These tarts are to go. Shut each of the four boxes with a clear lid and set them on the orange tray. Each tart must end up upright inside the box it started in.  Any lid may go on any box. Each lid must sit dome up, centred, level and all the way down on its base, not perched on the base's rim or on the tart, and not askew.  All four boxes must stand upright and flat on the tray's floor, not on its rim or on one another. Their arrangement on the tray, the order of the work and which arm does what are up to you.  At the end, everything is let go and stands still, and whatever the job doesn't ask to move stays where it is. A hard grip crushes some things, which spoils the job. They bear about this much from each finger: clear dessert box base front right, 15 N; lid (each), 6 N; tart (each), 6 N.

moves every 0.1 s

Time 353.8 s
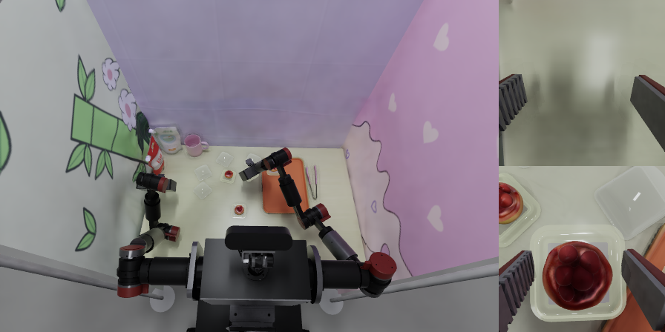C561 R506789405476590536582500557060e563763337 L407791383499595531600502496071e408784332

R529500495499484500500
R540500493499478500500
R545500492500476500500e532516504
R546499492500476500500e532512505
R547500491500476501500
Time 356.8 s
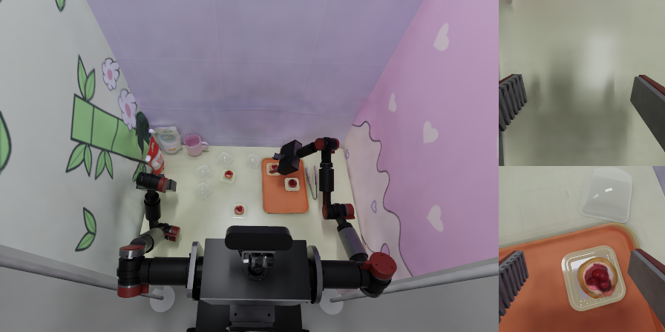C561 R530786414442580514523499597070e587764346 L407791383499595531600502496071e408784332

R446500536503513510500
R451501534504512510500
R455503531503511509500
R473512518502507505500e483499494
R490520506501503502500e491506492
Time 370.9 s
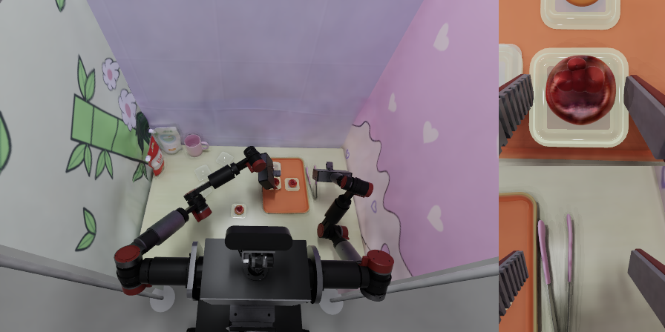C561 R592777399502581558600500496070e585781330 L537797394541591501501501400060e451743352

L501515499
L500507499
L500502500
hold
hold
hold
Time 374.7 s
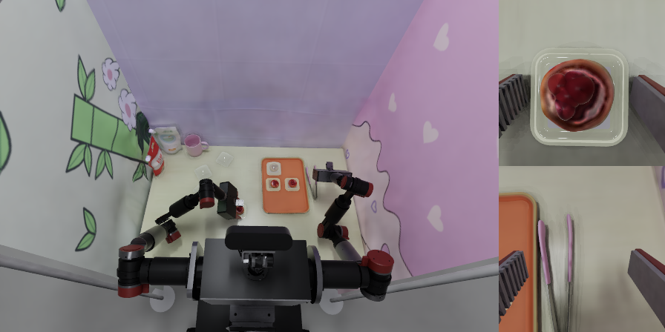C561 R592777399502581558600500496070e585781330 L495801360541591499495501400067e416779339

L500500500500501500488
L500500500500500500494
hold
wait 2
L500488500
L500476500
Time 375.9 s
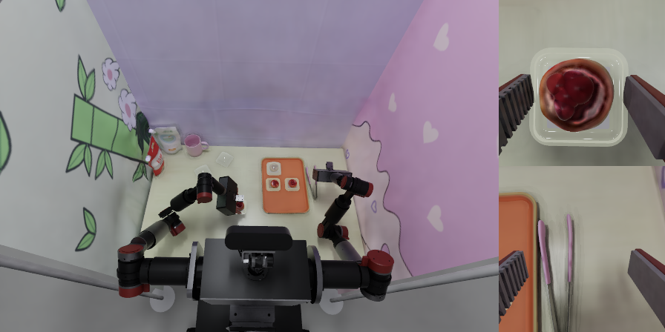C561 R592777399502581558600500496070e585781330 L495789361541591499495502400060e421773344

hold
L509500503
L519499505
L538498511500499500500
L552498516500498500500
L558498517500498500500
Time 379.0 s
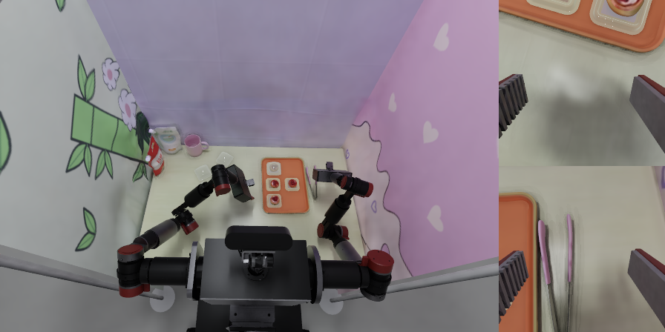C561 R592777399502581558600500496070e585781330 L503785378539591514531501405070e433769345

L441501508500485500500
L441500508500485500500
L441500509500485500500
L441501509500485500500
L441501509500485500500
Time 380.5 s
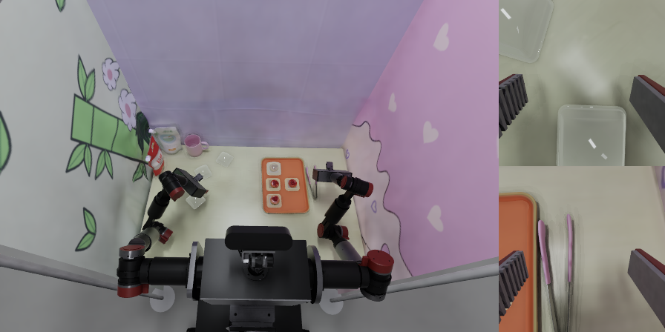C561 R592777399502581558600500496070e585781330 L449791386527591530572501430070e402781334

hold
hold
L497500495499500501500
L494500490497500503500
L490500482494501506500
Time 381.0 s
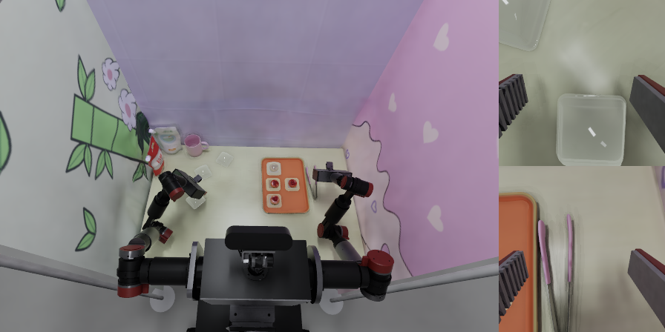C561 R592777399502581558600500496070e585781330 L447792383524593527572502431070e403781335

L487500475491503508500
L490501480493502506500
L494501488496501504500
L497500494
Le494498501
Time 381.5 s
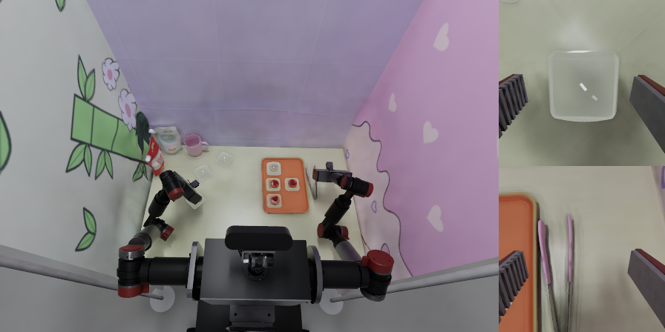C561 R592777399502581558600500496070e585781330 L443792376516597518570502429070e404779337

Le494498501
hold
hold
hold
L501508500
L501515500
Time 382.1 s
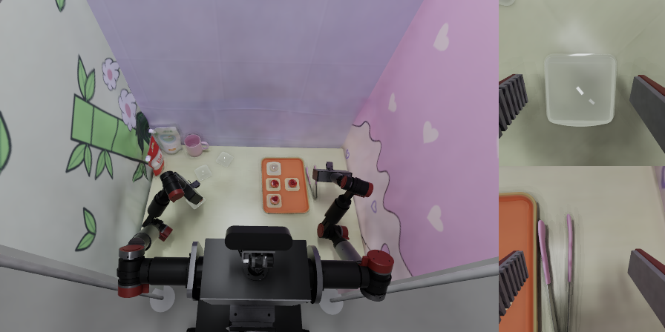C561 R592777399502581558600500496070e585781330 L444794376517597518570501428070e402780336

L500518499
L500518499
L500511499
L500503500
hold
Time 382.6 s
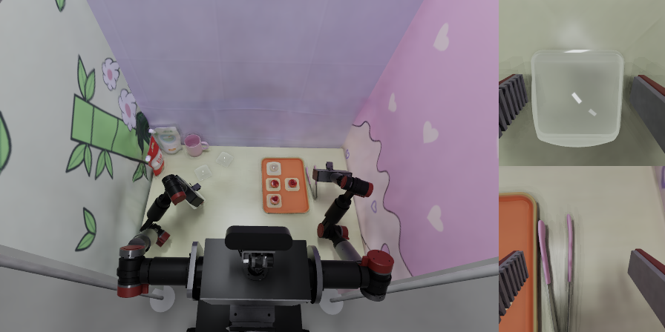C561 R592777399502581558600500496070e585781330 L444799375517597518570501428070e400782333

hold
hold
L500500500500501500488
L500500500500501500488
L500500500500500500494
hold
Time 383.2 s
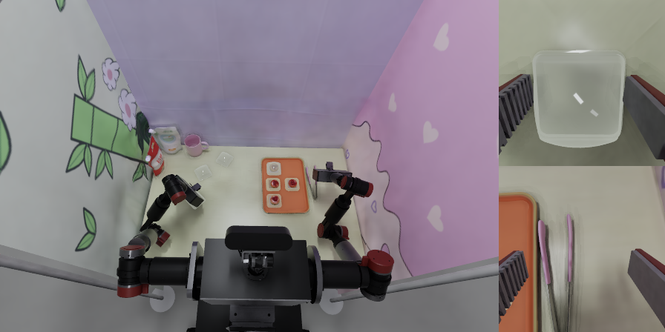C561 R592777399502581558600500496070e585781330 L444799375517597518569501428060e400782333

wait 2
L500485500
L500470500
L500465500
L500465501
L501479501e498484515
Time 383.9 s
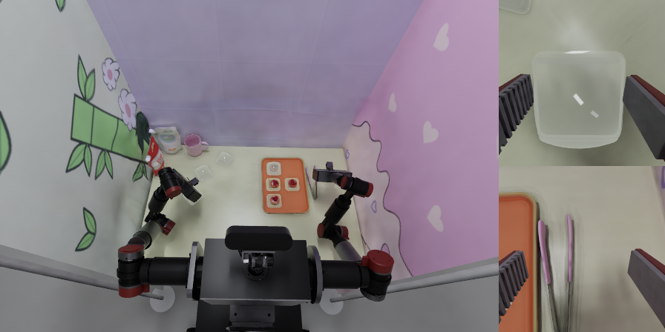C561 R592777399502581558600500496070e585781330 L444785376517597518569501428060e405775342

L501495500e491493505
hold
hold
hold
L510500500500502500500
L520500500500505500500
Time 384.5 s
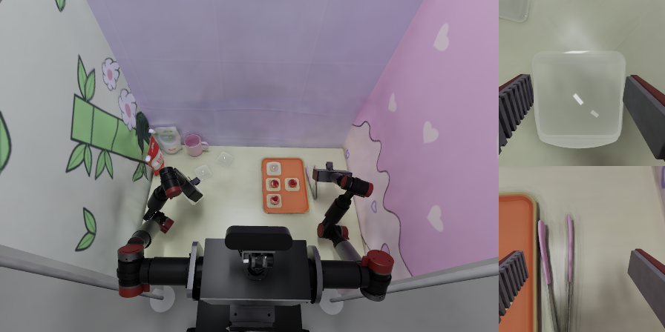C561 R592777399502581558600500496070e585781330 L446784375517597518568501426060e405773344

L539499499500509500500
L554499499500512500500e520487513
L559498499500514500500e522484514
L561498499500515500500
L562499499500514500500
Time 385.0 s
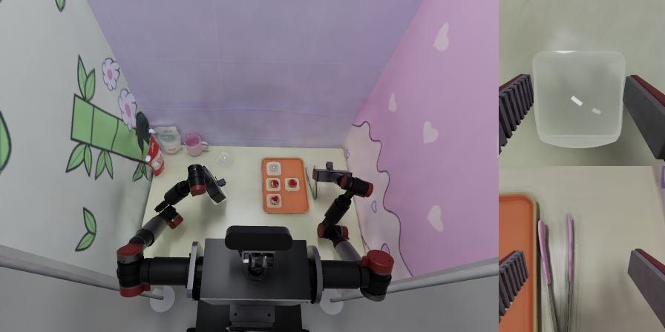C561 R592777399502581558600500496070e585781330 L475784375521597512548501412060e419766349

L561499499500514500500
L562498498500514499500
L563497498501514499500
L561498498501514500500
L561498498500514500500
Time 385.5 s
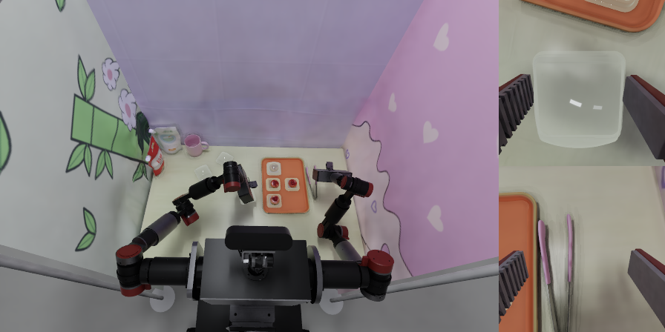C561 R592777399502581558600500496070e585781330 L509784374524597507523501403060e439756351

L562498498500514500500
L561498498500514500500e545471492
L555501498500513499500e540474490
L549504498500511499500
L528511498500506500500
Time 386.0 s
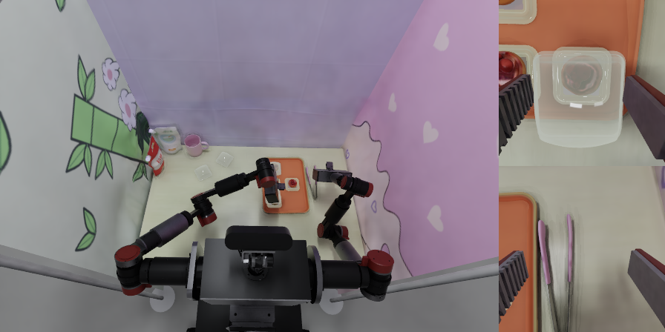C561 R592777399502581558600500496070e585781330 L537786372525597501501501400060e458743348

L509519499
L502512500
L501504500
hold
hold
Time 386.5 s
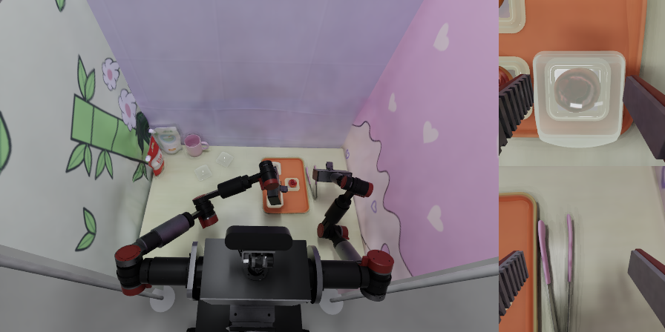C561 R592777399502581558600500496070e585781330 L539790372525597500500500400060e459744346

hold
L499503501
L499507502500501500500
L499512502
L499518501
L499515500
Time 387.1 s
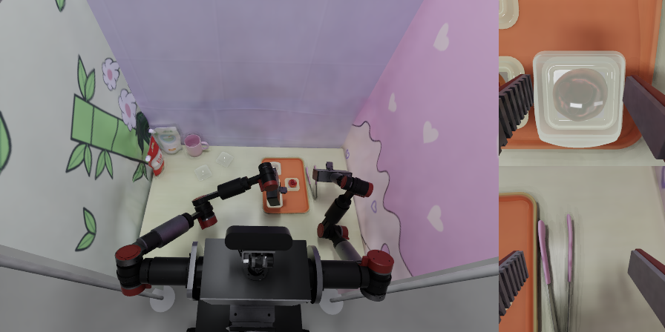C561 R592777399502581558600500496070e585781330 L539794373525597500499501400060e458746346

L500511500
L500505500
hold
hold
hold
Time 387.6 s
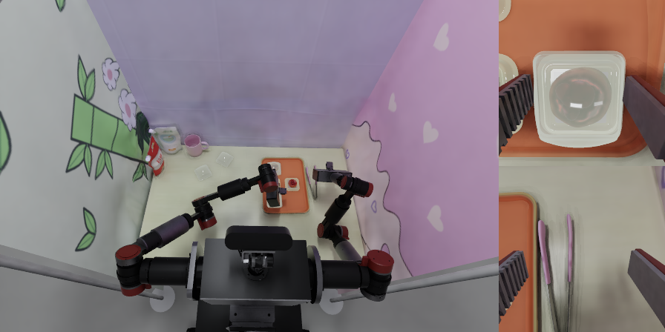C561 R592777399502581558600500496070e585781330 L538797373525597500499501400060e458747346

L500500500500500500510
L501500500500500500510
L500489500500500500505
L500476500
L500473500
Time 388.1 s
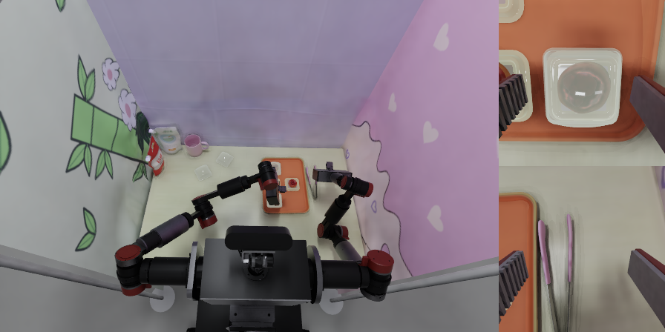C561 R592777399502581558600500496070e585781330 L537792373524597501499501400070e458745347

L501472500
L500484500
L500496500
hold
hold
L496500504e497502501
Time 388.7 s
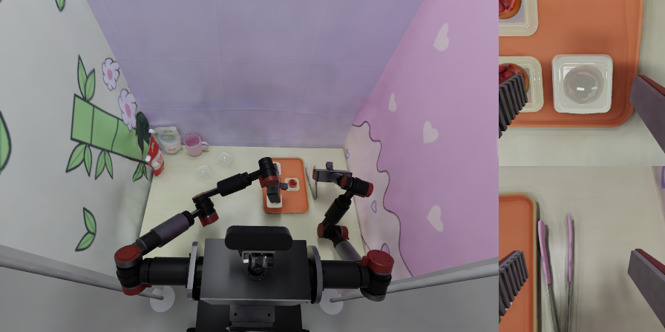C561 R592777399502581558600500496070e585781330 L538785373525597501499501400070e458742348

L484501513498497497500e487510505
L466502525496494494500e473521508
L447504538495491494500e463528509
L428505547496488493500e454533507
L410506550498484493500e446537503
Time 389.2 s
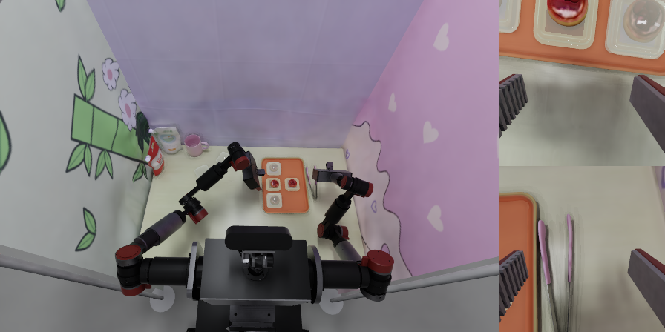C561 R592777399502581558600500496070e585781330 L512786391536593499514494401070e441754351

L395508549501482494500e442536498
L388507541503481496500e444533493
L386507531504481499500e447527490
L400504519504484501500e456520489
L421502511503487501500e466514490
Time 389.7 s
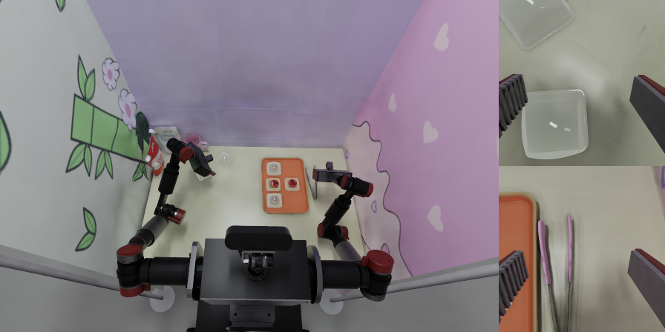C561 R592777399502581558600500496070e585781330 L456789409537591517545499411070e415768348

L452501505502492501500e479508493
L482501501501497501500e492504497
L496500500
hold
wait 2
L503505502
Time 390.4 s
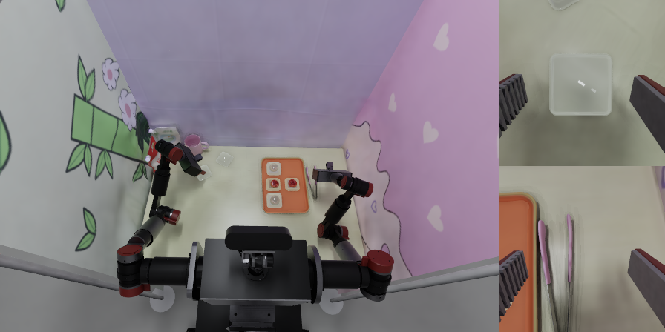C561 R592777399502581558600500496070e585781330 L447789410536591521549501413070e410770346

L505509503
L505517502
L504524502
L502521501
L501515500
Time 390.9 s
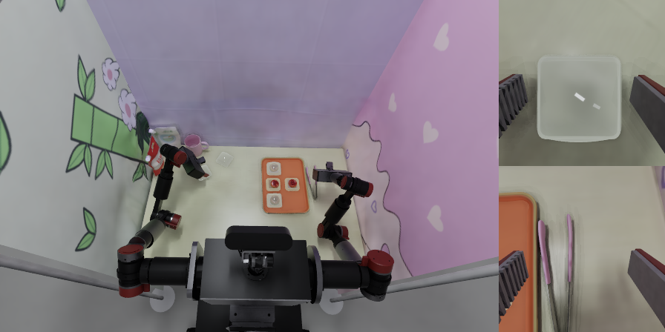C561 R592777399502581558600500496070e585781330 L450798411536591521549501413070e411774343

L500508500
L500503500
hold
hold
hold
L500500500500500500490
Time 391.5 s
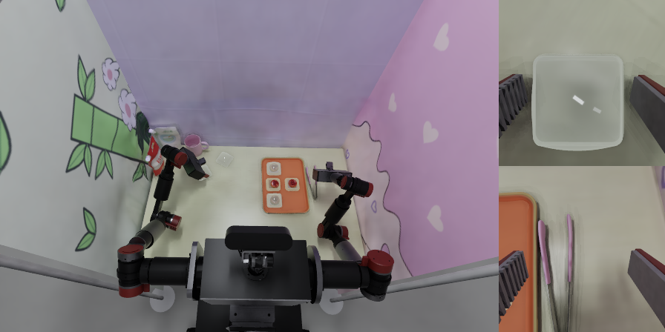C561 R592777399502581558600500496070e585781330 L450799411536591521549501413067e411774342

L500500500500500500490
L500500500500500500495
hold
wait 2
L500485500
L500470500
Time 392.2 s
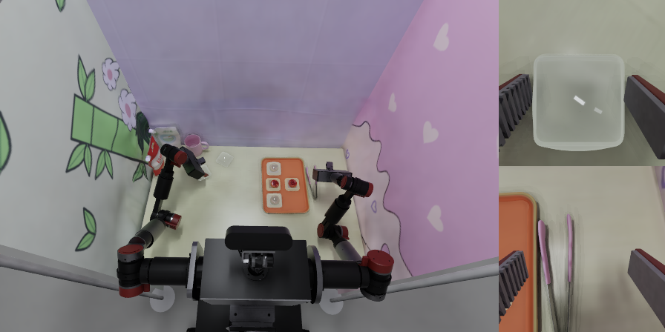C561 R592777399502581558600500496070e585781330 L449796411535592520549500413062e411773344

L500465500
L500465500
L500480501
L500494501
hold
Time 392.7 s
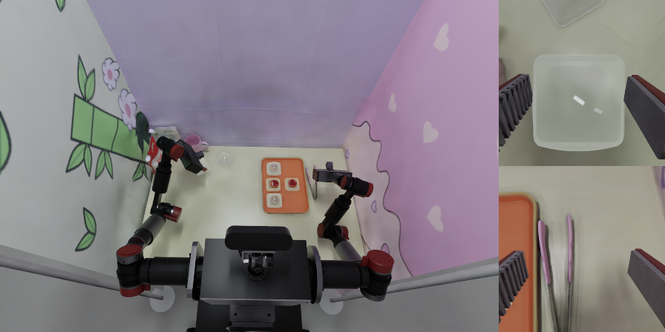C561 R592777399502581558600500496070e585781330 L449784412535591521549501413062e413767349

hold
L511500498500501500500
L522500496500503500500
L543499492500507500500
L558499489500510500500
L565499488500511500500
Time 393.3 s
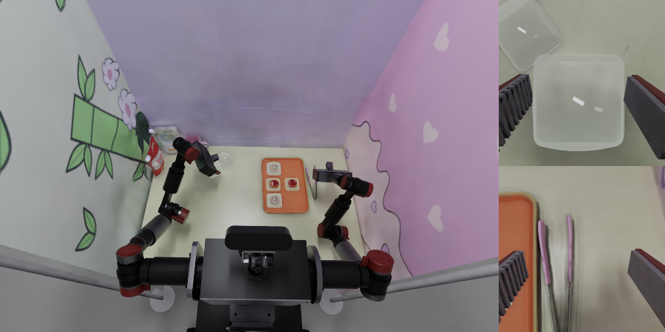C561 R592777399502581558600500496070e585781330 L470785407538591516538500408062e422765349

L565498488501510500500
L566498488501510499500
L565498488500511499500
L567497487500511500500
L567497488500511500500
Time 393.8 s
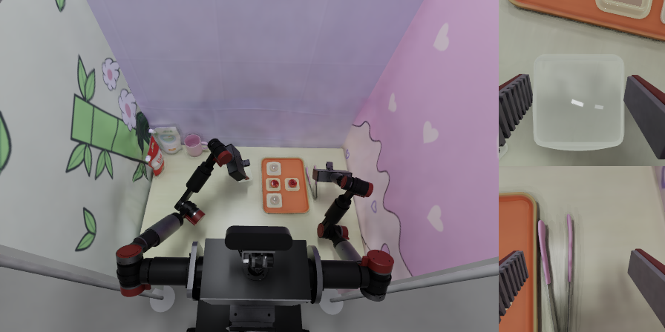C561 R592777399502581558600500496070e585781330 L505784400540591508520500402061e441758349

L566498488500511500500
L567497487500511500500
L560500489501510500500
L553503490501508500500
L530513494500505500500e511483500
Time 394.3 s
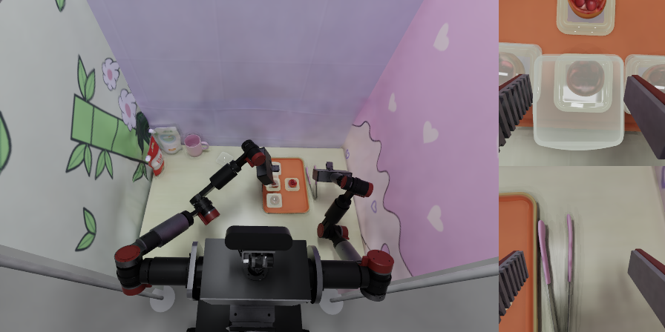C561 R592777399502581558600500496070e585781330 L536786394541591502502501400061e457744348

L512518497e498499502
L502512500
L501504500
hold
hold
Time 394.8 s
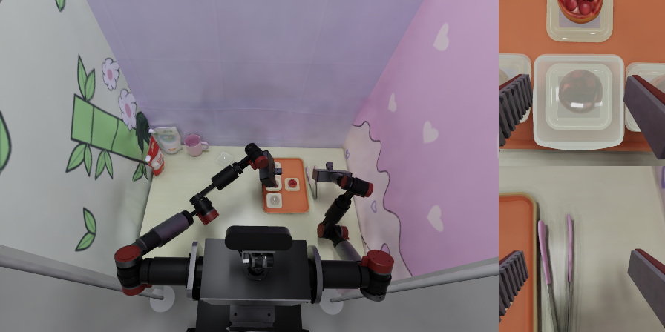C561 R592777399502581558600500496070e585781330 L538790394541591501501501400061e457744348

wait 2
L499503500
L499506501
L499513501
L500517500
L500514500e493502503
L500509500e493499505
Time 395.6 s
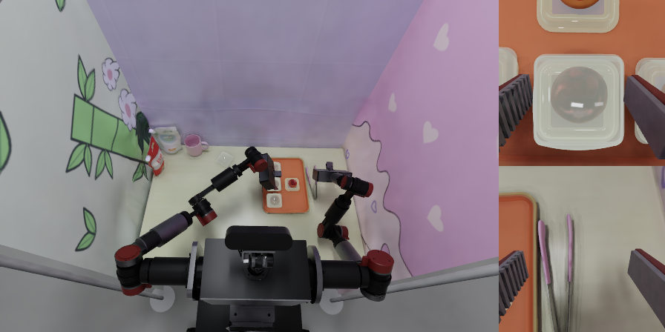C561 R592777399502581558600500496070e585781330 L538796394542591501501501400061e455746348

L499505500
hold
hold
hold
hold
L500500500500501500509
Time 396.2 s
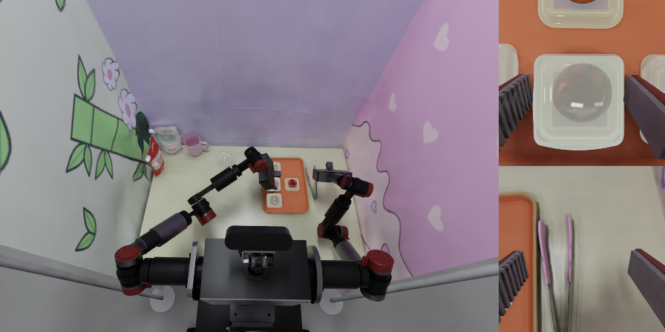C561 R592777399502581558600500496070e585781330 L538797394541591501501501400063e454746349

L501500500500501500509
L500489500
L500478500
L492472505500496498500
L483471509500492497500e480501510
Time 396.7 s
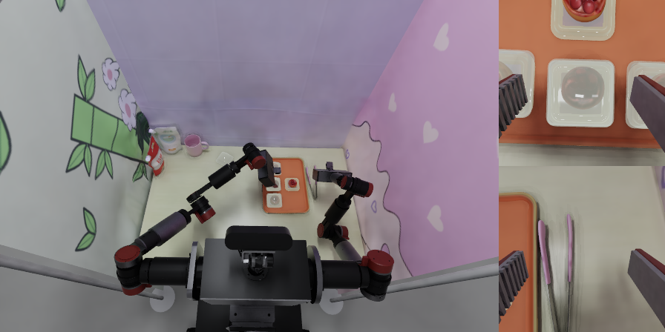C561 R592777399502581558600500496070e585781330 L536788395543590503505500400070e451745350

L468484518501486496500e466519509
L456497524501480494500
L451501526502479493500
L450504527502479494500
L452501526503478494500
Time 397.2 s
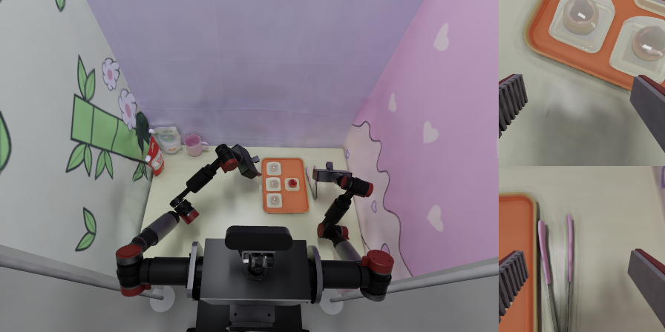C561 R592777399502581558600500496070e585781330 L512785409548584523542501409070e432760351

L451502526503478494500
L451503526504479494500
L450502526505478495500
L450502526505478495500
L451501527505478495500
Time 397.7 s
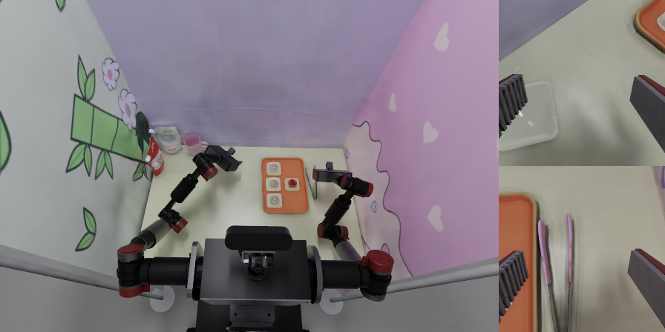C561 R592777399502581558600500496070e585781330 L486785423542576550576501435070e419773344

L456504524505481497500
L461507520505483498500
L476515512503490499500
L491522505501497500500
L498514502e503507492
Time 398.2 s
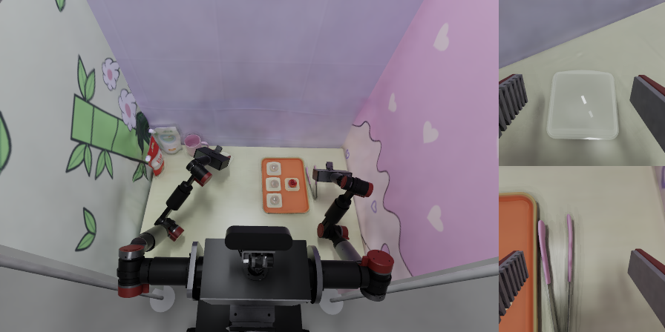C561 R592777399502581558600500496070e585781330 L472791431533571562588502452070e415780338

L500504500e504503497
hold
hold
hold
L505505502
L511509503
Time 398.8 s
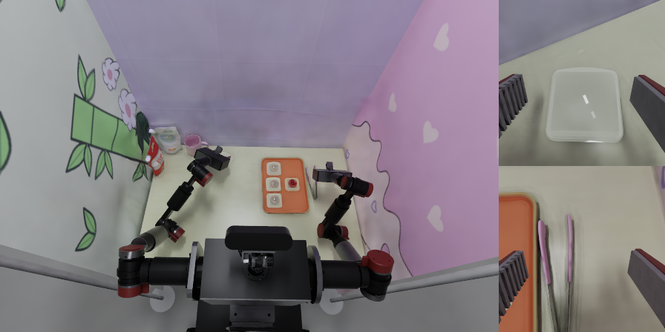C561 R592777399502581558600500496070e585781330 L473792431532571562588502452070e416781337

L508515502
L502520501
L500513500
L500503500
hold
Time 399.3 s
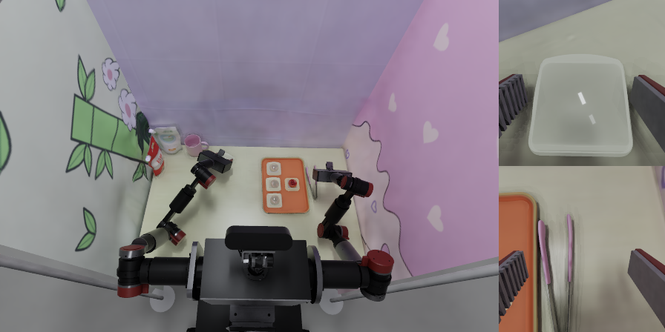C561 R592777399502581558600500496070e585781330 L475799431533572561588501452070e417782335

hold
hold
L501498499
L501495499
L501497500
hold
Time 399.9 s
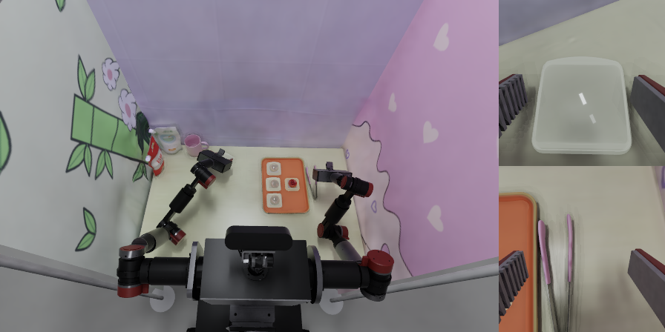C561 R592777399502581558600500496070e585781330 L475798431532572562588502452070e417782335

hold
hold
L500500500500500499490
L500499500500500499490
L500500500500500500495
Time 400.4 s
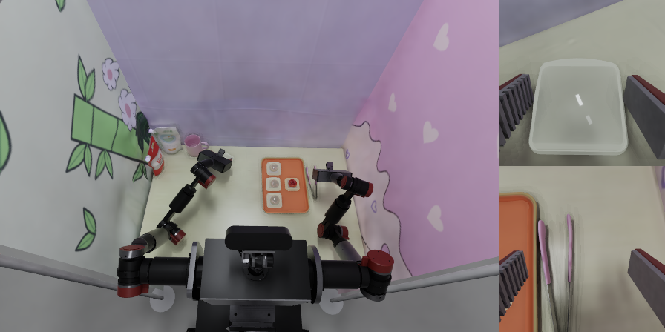C561 R592777399502581558600500496070e585781330 L475798431533572562588502452061e417782335

hold
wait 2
L500500500500500500506
L500500500500500500506
L500500500500500500495
L500500500500500500492
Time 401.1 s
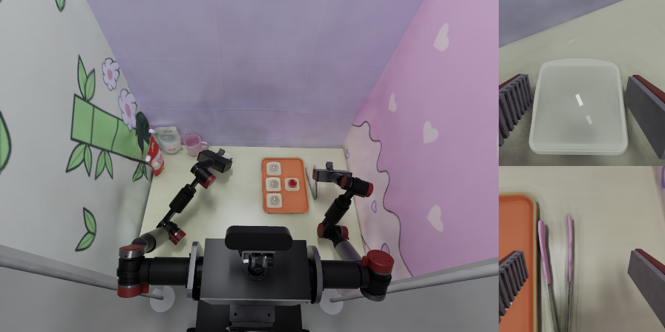C561 R592777399502581558600500496070e585781330 L475798431533572562588502452062e417782335

hold
hold
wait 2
L500486500
L500472500
L500466501
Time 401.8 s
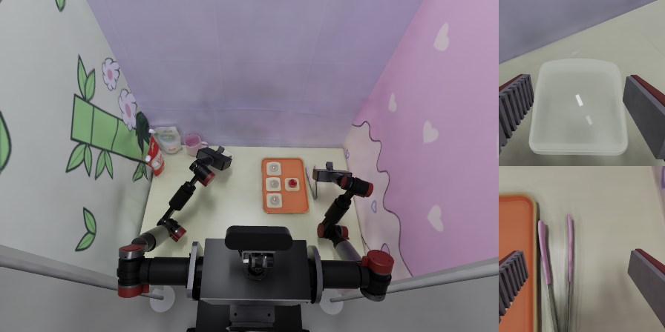C561 R592777399502581558600500496070e585781330 L475792431532572562588502452060e417780337

L500467500
L500481500
L500495501
hold
hold
